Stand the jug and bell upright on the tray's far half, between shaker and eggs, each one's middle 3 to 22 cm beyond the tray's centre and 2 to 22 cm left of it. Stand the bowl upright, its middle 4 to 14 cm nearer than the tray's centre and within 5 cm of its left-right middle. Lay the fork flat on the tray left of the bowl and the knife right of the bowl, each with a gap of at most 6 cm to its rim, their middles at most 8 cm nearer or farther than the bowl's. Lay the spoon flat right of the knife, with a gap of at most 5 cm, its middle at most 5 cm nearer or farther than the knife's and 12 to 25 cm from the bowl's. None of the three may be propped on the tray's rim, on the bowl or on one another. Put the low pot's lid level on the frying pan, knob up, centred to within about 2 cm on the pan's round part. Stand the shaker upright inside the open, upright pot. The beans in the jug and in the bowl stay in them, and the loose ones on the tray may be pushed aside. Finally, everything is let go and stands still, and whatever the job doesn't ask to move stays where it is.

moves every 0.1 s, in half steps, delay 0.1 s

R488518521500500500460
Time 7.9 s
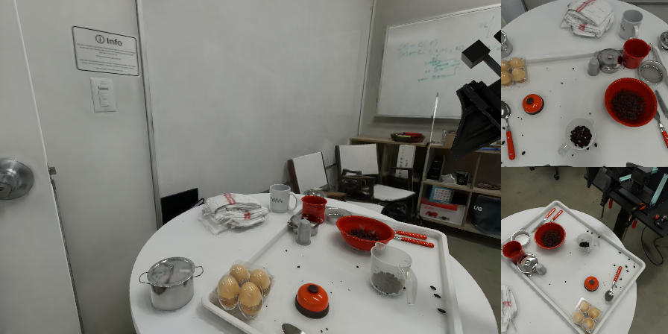C515 R597525366444568547564500577074

R477534540500500500460
R458564566499500498471
R451592583494498492492
R448604587493496490507
R449602584493496490500
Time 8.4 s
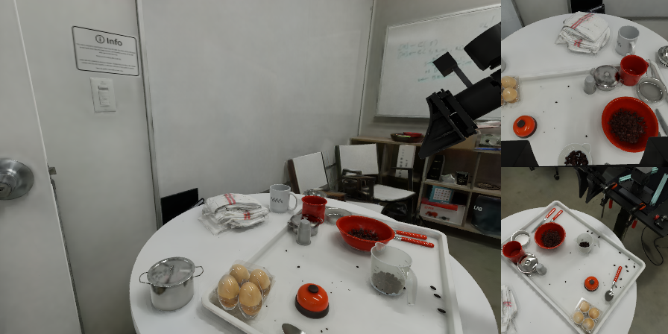C515 R587533380443565550565500576029

R447586580497494495500
R447578580498494496500
R451582579498496496500
R453588578496496495500
R456592576495496494500
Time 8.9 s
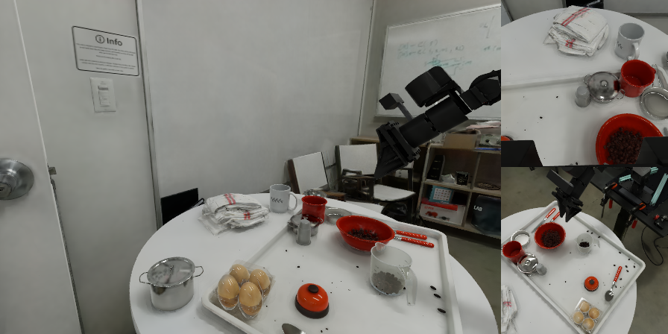C515 R575547398442565550565499576029

R456592576495496494500
R457588573497496495500
R457588573497496495500
R458588571496496495500
R459588573496496497500
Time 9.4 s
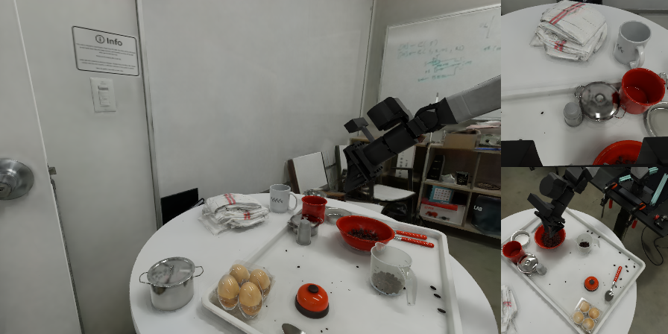C515 R564562414443566549564499577029

R468590562496496495500
R476592551495496494500
R485584534494496492500
R492576521492496493500
R499566512492498493500
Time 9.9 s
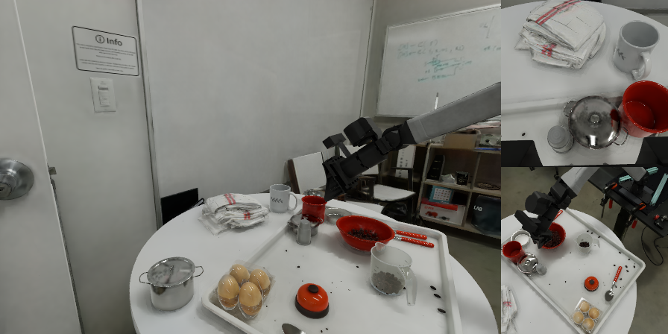C515 R557573424443566549564498577029

R502558508492498493500
R508552503492498493500
R511548499492498493500
R513546498492498493500
R513546498492498493500
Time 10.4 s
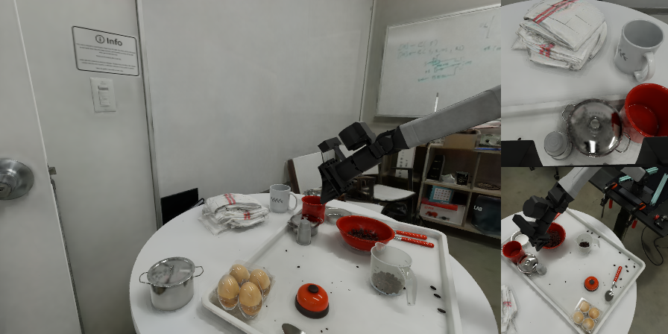C515 R556574426443566549564498577029

R513546496492498493500
R515548495492498493500
R513544494492498493500
R509530496496500495500
R503512496
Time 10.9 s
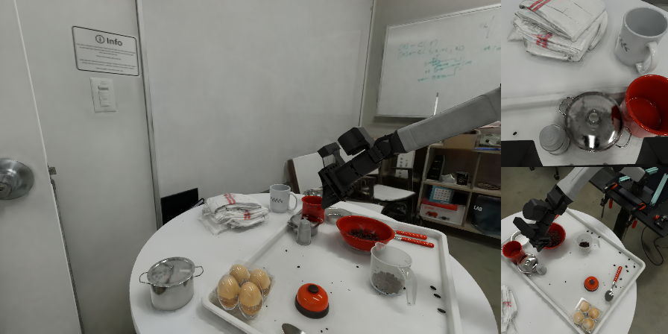C515 R558580425445569546563499578029

hold
R499496498
hold
hold
hold
hold
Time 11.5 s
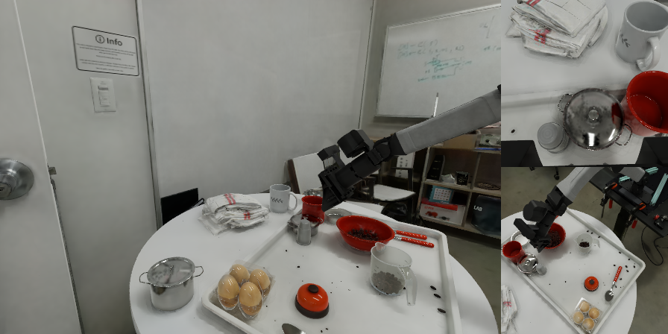C515 R558580426444569546563499578029

R503500496
hold
R500494500
R498490501
R498490501
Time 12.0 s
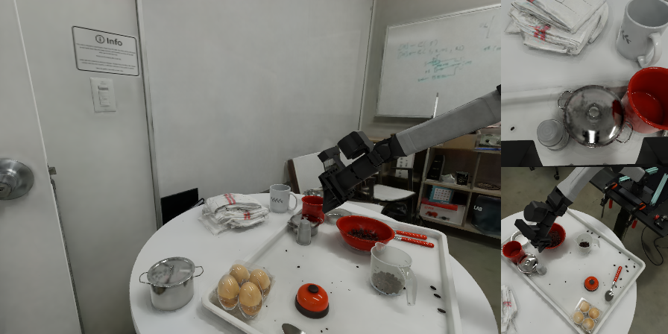C515 R558581425445570546563499578029

R480476523504500505500
R463462542509500509500
R442454565514500515500
R437468572516500519500
R448508558510500515500
R458538547507500514500
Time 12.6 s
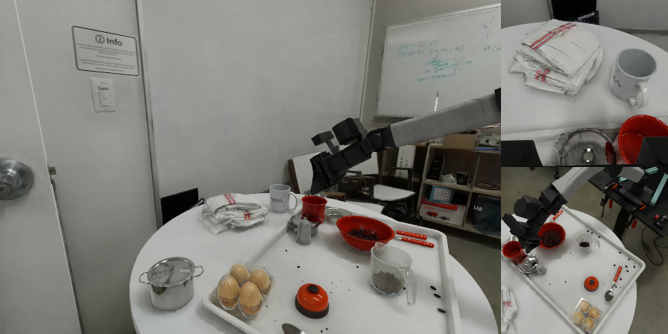C515 R548570436438557553563497577029

R472568533503500512500
R483586524500502509500
R493584512
R500582504497502504500
R506574499494502501500
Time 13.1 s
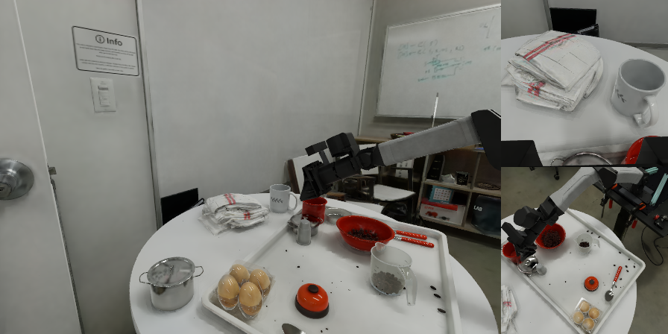C515 R543578441434549557563496577029

R513580494489500496500
R515584490486500493500
R515588490485500492500
R515582490488502493500
R514576491488502493500
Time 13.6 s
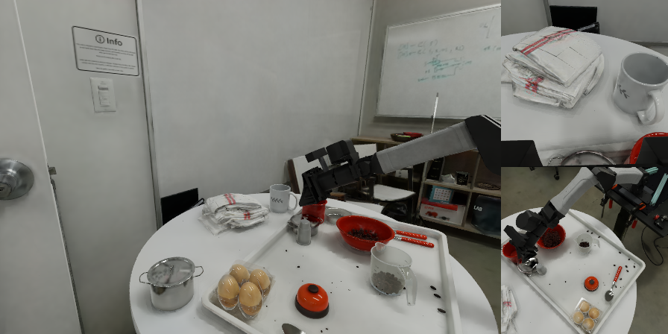C515 R543584441434551556563497578029

R514568491488502494500
R514566493488502494500
R514564493488502494500
R514564493488502494500
R513560494490502494500
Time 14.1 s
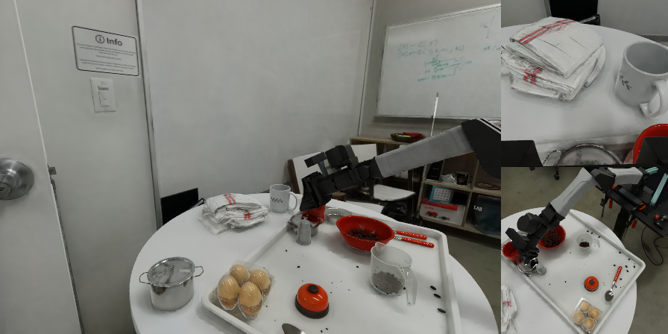C515 R544587440435552555563497578029

R513556494491502495500
R511552495491502495500
R511550495491502495500
R511550495491502495500
R511550495491502495500
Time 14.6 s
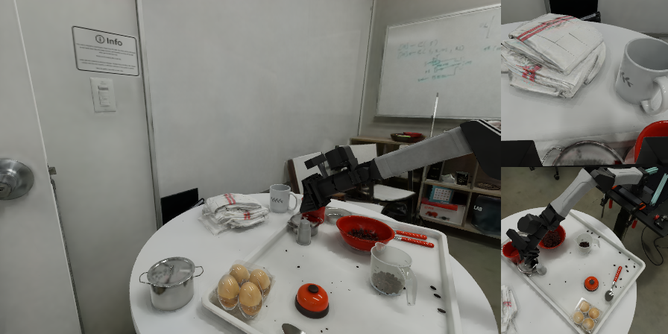C515 R544589440435553555563497578029

R509542496492502497500
R506522499
R502500504
R502500504
R502500504
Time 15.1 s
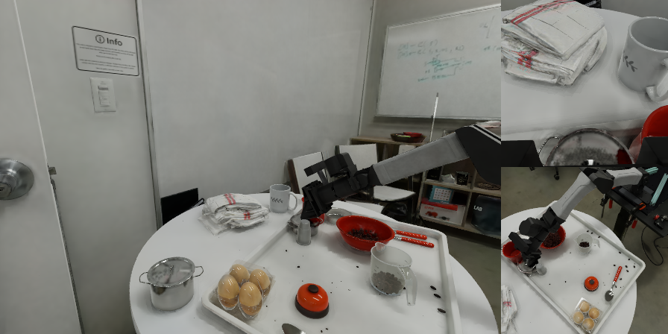C515 R545594439436556553564499577029

hold
hold
hold
hold
hold
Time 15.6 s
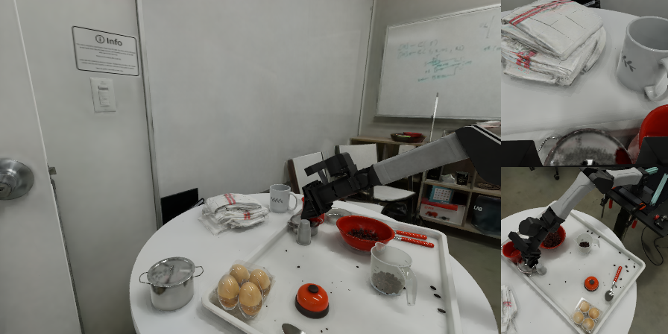C515 R545594439436556553564500577029

R500500500500500500470
R500500500500500500470
R499500498500500500484
R499500498500498500487
R499500498500498500487
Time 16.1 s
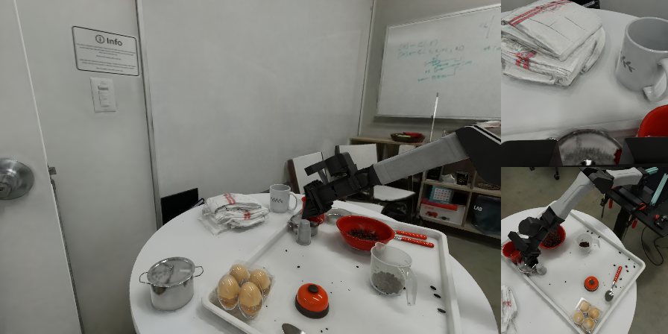C515 R546594440436556553564500577013

R499500498500500500487
R496480502503500501490
R494460505506500504490
R479444508510498506490
R465432510511498510490
R452366516519498517490
R444306522526498523490
R459296522524500522490
R468284522526502523490
R499288516524504522490
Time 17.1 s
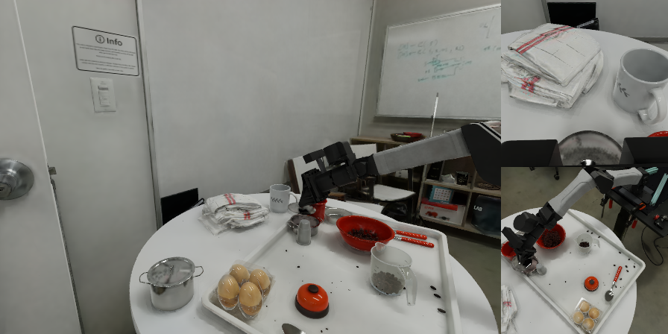C515 R542581443434550556564499577013

R525290510522508518490
R562340515515512513490
R593398527511516508490
R630456555504524505490
R653494575500530500490
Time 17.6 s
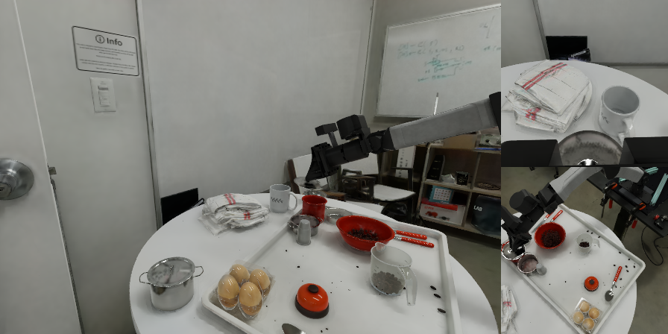C515 R553564447435544562569498573013

R659522582497534499490
R653526580500534500490
R613520575506530504490
R579526569507528506490
R530558539504522505490
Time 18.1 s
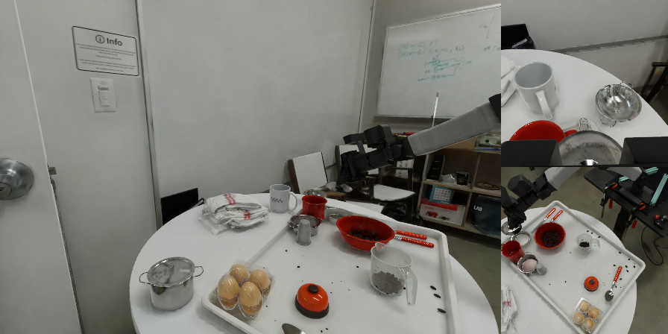C515 R584573465451545575584499555013

R491584513501516502490
R468572493501510502490
R458548487503506501490
R458518487504502503490
R464508489503502501490
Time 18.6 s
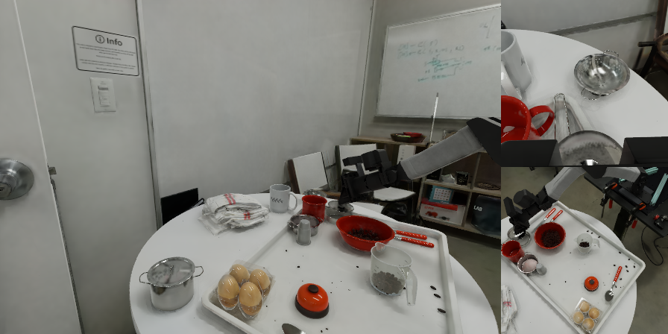C515 R584593464457549576587500549013

R473506491
R477508493503502501490
R479504492
R478508491500500500490
R480508490
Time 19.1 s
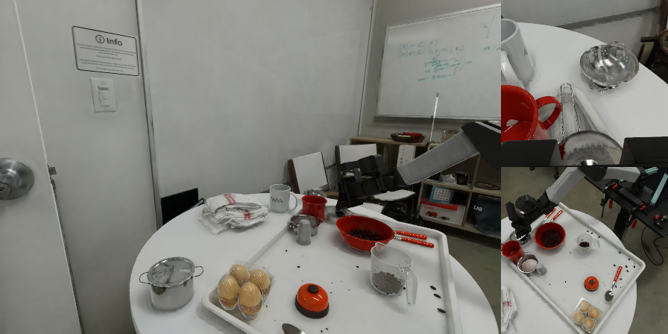C515 R582596463458550576587500549013

R480506490
R481506489
R481506489
R481504489
R483506488
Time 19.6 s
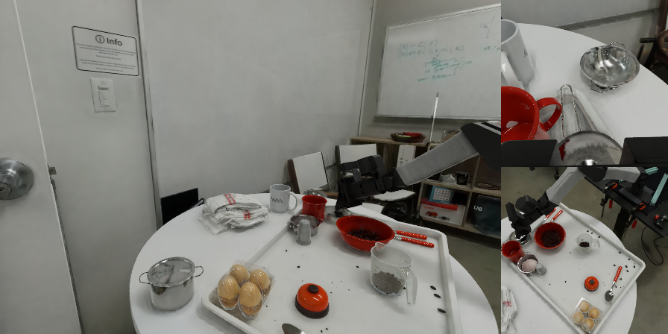C515 R582596463459549577588499548013

R489504492
R496502497
hold
hold
R500502500500500500517
R499502498500500500517
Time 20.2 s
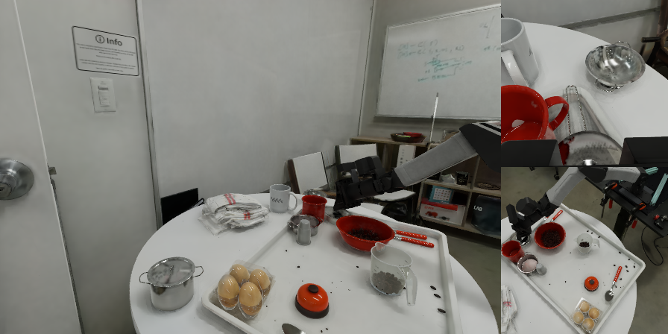C515 R580597462459550576588499548013

R499502498500500500516
hold
R500462509505500502500
R495424518512500506500
R494368529520500510500
R494312543527500514500
R508294525523496511500
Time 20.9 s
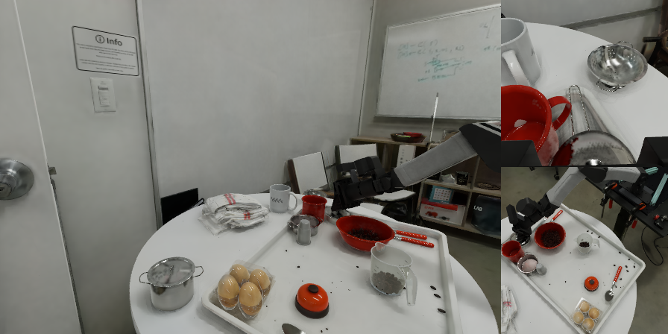C515 R580596462458551576588500548029

R518276509522494509500
R504288476520486508520
R494326445515482504520
R471386403503474496510
R451428370493470490500
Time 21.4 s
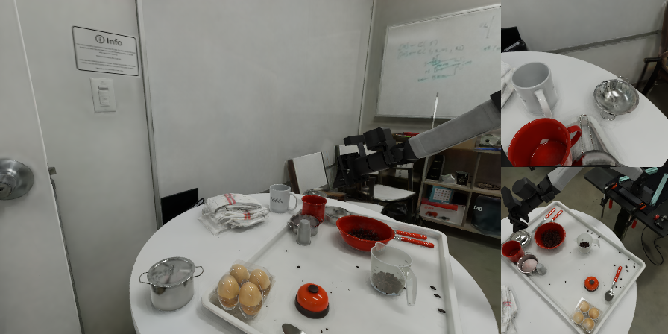C515 R580571456453547575585500553049

R425454343486464485500
R412456334489462485500
R420460354492468488500
R437470377492476488500
R454480418497484493500
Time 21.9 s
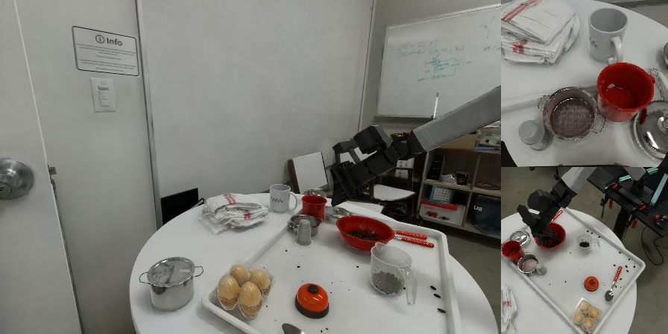C515 R564577422447567552570501571049

R464486448500492496500
R472482474
R480486485504500498500
R489484496
R494482505
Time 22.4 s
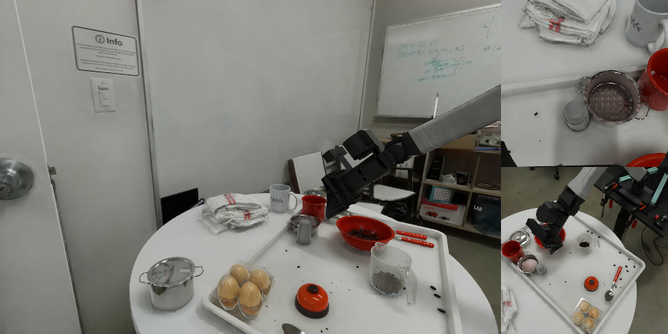C515 R558580412447571546566501575049

R494474512506504504500
R493468514507504506500
R493466512507502506500
R493466512509502505500
R493466512509502505500
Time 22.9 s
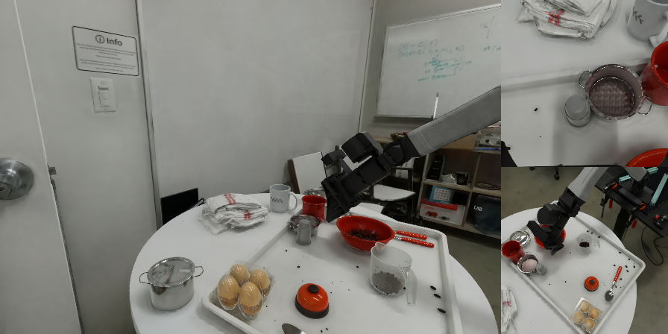C515 R558581412448572546567501574049

R493468512507500506500
R491470509507500506500
R492472506504500505500
R495476504
R496478502
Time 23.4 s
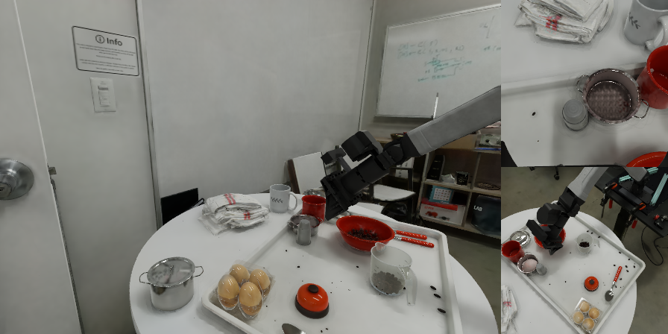C515 R558580414448571548567500574049

R498482501
R500486500
R500488500
R499494498
R501498497
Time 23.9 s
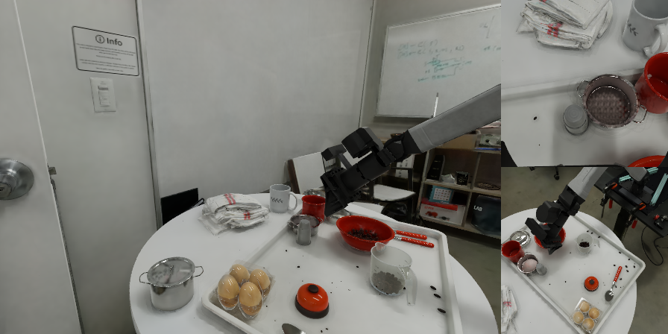C515 R557577414447569549567500574049

hold
R501504497
hold
hold
R476490514504500505500
R452478529508500507500
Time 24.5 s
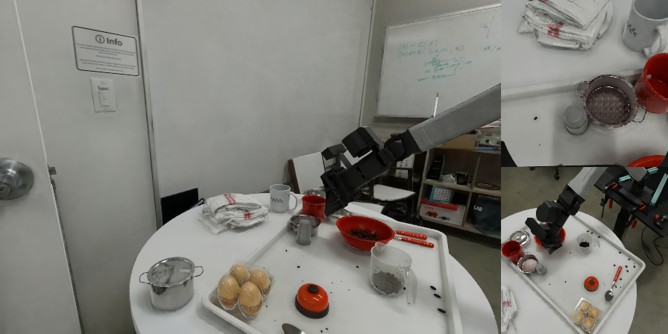C515 R557577414447569549567500574049

R418478550518500518500
R400506561520500524500
R429592538510500513500
R463658515501502502500
R495680498492502493500
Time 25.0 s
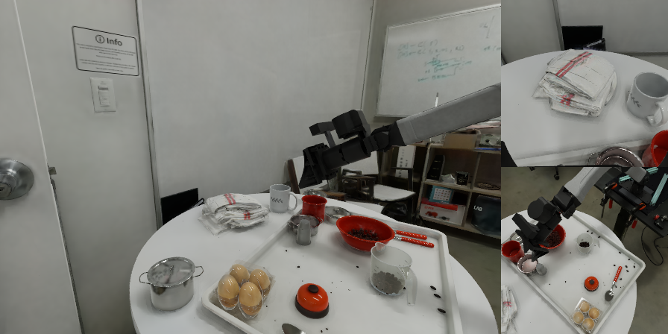C515 R538565425434546559566499575049

R512672488488502488500
R523650483486502485500
R526636481486502485500
R528630480485502483500
R528630480485502483500
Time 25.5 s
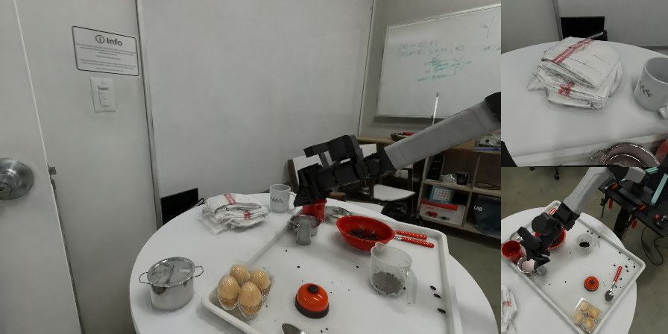C515 R537576425434547559567500575049

R527628478485502483500
R527626478485502483500
R525616479486500485500
R525608479487500486500
R524602480487500486500
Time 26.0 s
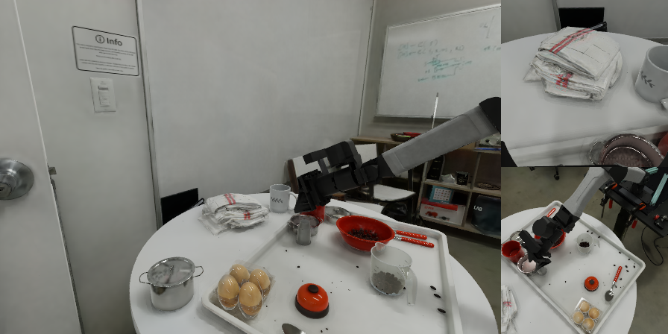C515 R538581425436549559567499574049

R524600480487500486500
R524600480488500488500
R524600480488500488500
R523592483488500488500
R518566487491500491500
R509526496
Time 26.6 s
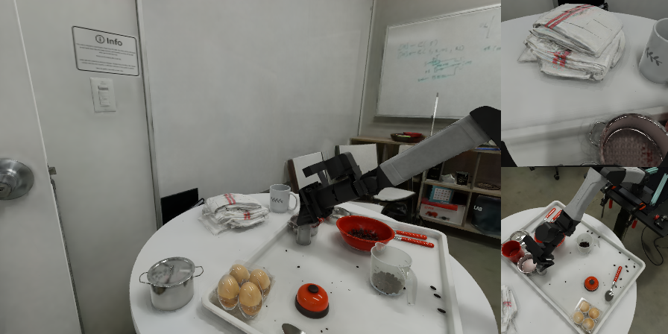C515 R541594422439556556567500574049

R500494504
R496482506
R496482506
R496482506
R496484506
R496484506
R496484506
R496486506
R496486506
R498486505
R497486504503500501470
R497486504503500501470
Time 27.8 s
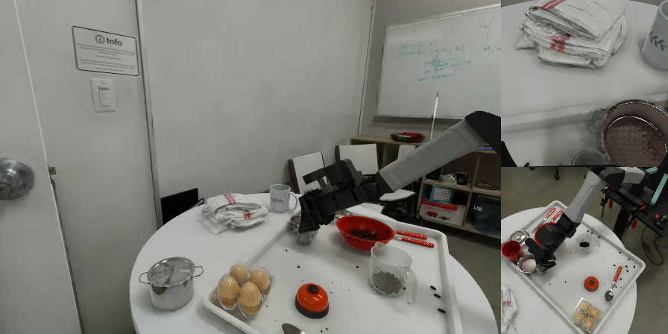C515 R541595422439557555567500574037

R497488504501500502483
R497488504501500502485
R496488502501500502485
R496488502501500502485
R493466508504500505490
R489444510508500507490
R480416505510500511490
R473394499513500514490
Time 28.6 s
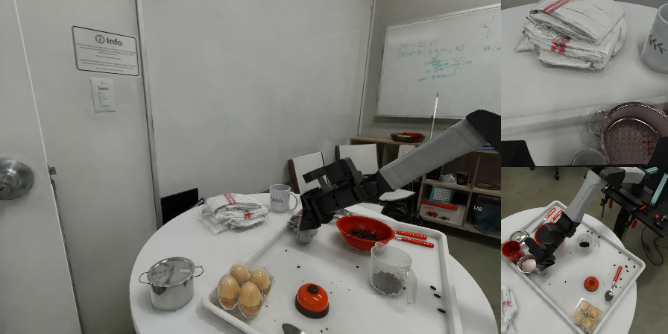C515 R541591422438555556567500574035

R459360502516500519490
R447340501520502524490
R464382513510506513490
R486428522500510500490
R529490561492512493490
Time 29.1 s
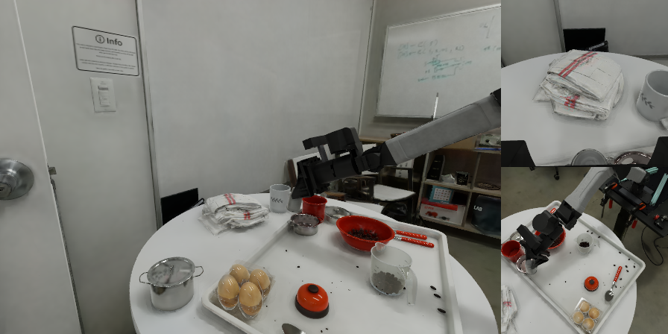C515 R534566425434544561568500573035

R561532600490516489490
R570596600490514487490
R574664585486512485490
R551698533482504480490
R524690495482496480490
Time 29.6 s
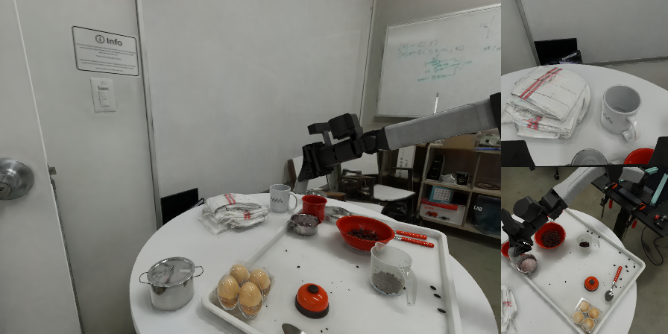C515 R545569444443546568577500564035

R501650473484492485490
R497620470488492488490
R500612471488492488490
R503618470487494486490
R505620469486494485490
